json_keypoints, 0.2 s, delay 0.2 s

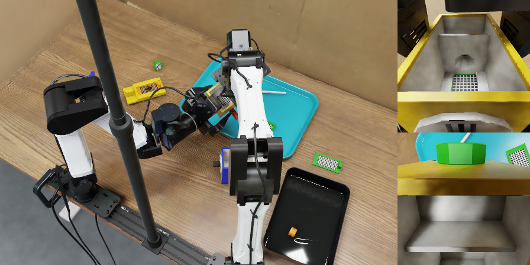R 393 -1 234, 38 26 -89, -30 -88 -38, 70. L 356 21 213, 95 -31 1, -28 -88 -38, 89. Camera -259 -285 1067, 48 29 -83, 51 -86 -1
{"right": {"points": [347.0, -32.1, 340.2, 405.9, 38.5, 250.8, 379.2, -40.7, 216.4]}, "left": {"points": [242.2, 58.3, 212.3, 341.1, -26.7, 192.9, 371.7, 69.3, 233.9]}}

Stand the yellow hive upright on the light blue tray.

{"right": {"points": [346.9, -32.0, 340.2, 399.7, 20.2, 242.8, 385.4, -22.3, 224.4]}, "left": {"points": [244.5, 58.3, 211.0, 343.7, -25.1, 191.3, 373.6, 67.7, 231.6]}}
